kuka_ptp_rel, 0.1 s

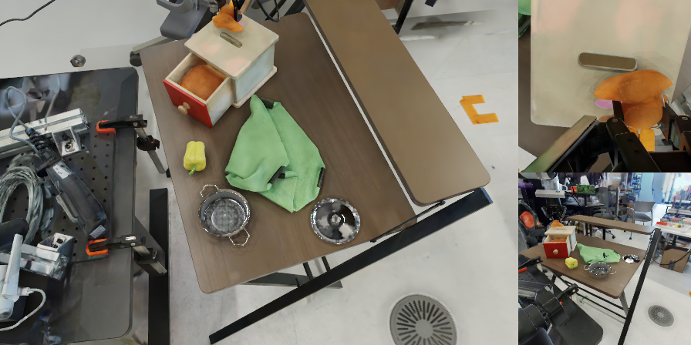R joints 6 38 29 -102 -25 133 -7, 556 350 142, 0 0 -100, -82 57 0, 37. Camera 564 -344 749, 4 45 -89, 100 -7 1

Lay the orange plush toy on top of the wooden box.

PTP_REL {A1 0.14, A2 -0.03, A3 -0.15, A4 0.01, A5 0.13, A6 0.01, A7 -0.06}
GRIP(0.4)
